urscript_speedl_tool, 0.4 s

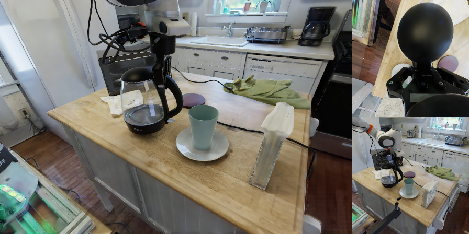R -52 227 524, -8 100 1, 18 0 98, 33. Camera 398, -2 55 84, 100 4 0

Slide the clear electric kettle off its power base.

speedl(in_tool([-0.001, 0.001, 0.017, 0.00, 0.00, 0.00]), a=5)
rq_move(255)
